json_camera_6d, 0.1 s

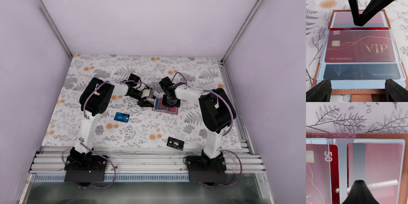R 107 17 947, 3 28 96, 99 14 -7, 0. L 2 -2 961, 85 38 36, -18 85 -49, 58. Camera 850, 4 -49 -87
{"right": {"position": [0.107, 0.017, 0.947], "rotation": [0.156, -0.948, 0.276, 0.987, 0.142, -0.069], "gripper": 0.000}, "left": {"position": [0.002, -0.002, 0.961], "rotation": [0.491, -0.356, -0.795, -0.176, 0.853, -0.491], "gripper": 0.058}}

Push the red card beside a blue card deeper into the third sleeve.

{"right": {"position": [0.104, 0.014, 0.944], "rotation": [0.158, -0.950, 0.269, 0.987, 0.149, -0.054], "gripper": 0.000}, "left": {"position": [0.001, 0.000, 0.962], "rotation": [0.505, -0.363, -0.783, -0.169, 0.848, -0.502], "gripper": 0.058}}
